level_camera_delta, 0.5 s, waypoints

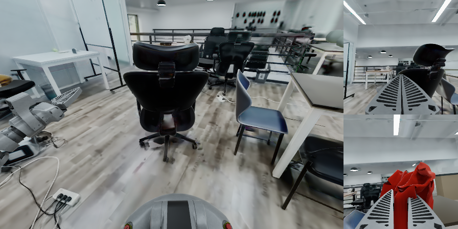R 758 48 376, 56 -21 80, 83 9 -55, 36. L -411 232 567, 41 -22 89, 91 1 -42, 0. Base. Head 0 33. Camera 1179, -1 54 84, 100 1 0

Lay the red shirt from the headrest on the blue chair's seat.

R500500500500500500464 B520492512
